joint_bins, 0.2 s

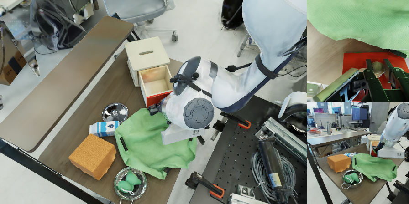R joints -15 33 16 -128 -111 148 142, 564 -22 44, 46 -38 -80, 65 76 1, 24. Camera 359 363 730, 30 -46 -84, -84 -54 0

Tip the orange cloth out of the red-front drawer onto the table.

129 128 128 128 129 127 127 0
